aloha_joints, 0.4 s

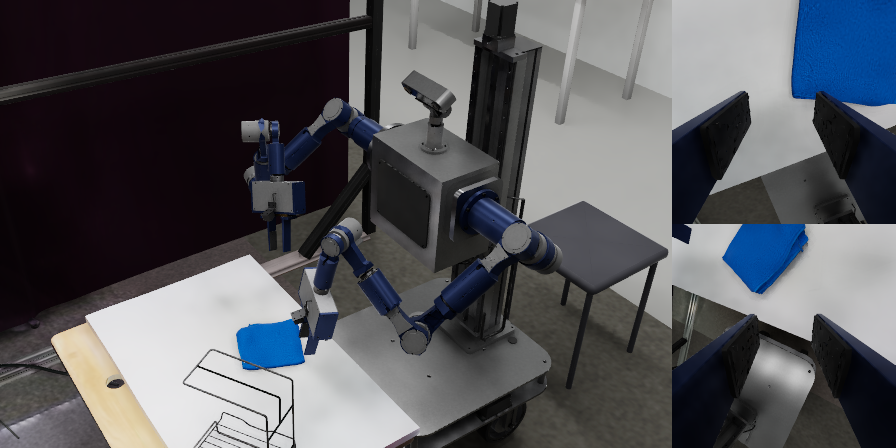R joints -47 74 82 -129 67 133 41, 402 -188 164, 23 41 -88, 36 -88 -31, 40. L joints -132 -105 137 -99 -26 123 -48, 492 102 93, 14 -16 -98, -30 -95 11, 47. Torso joints 277. Base. Head 0 34. Camera 1200 1329 1402, -45 -69 -56, -84 54 0
[-2.304, -1.827, 2.392, -1.729, -0.455, 2.146, -0.834, 0.55, -0.817, 1.288, 1.426, -2.256, 1.166, 2.323, 0.722, 0.47, 0.277, 0.000, 0.000, 0.000, 0.000, 0.588]

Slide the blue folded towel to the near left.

[-2.305, -1.828, 2.392, -1.729, -0.455, 2.146, -0.834, 0.54, -0.817, 1.288, 1.426, -2.256, 1.166, 2.323, 0.722, 0.46, 0.277, 0.019, 0.003, 0.000, 0.000, 0.588]
